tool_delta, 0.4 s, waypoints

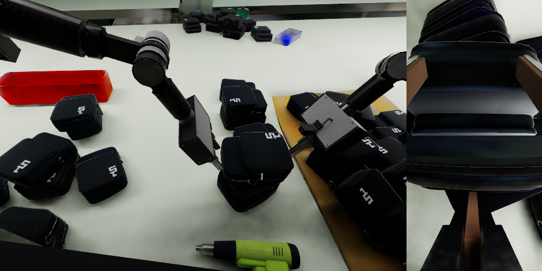R 254 440 339, -52 85 -11, -8 8 99, 0. L 39 429 322, 45 89 4, -7 0 100, 61. Base. Head 6 47. Camera 612, 0 73 68, 100 0 0

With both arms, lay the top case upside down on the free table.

R497501505 L503500505500500500499 B500500500 E499499
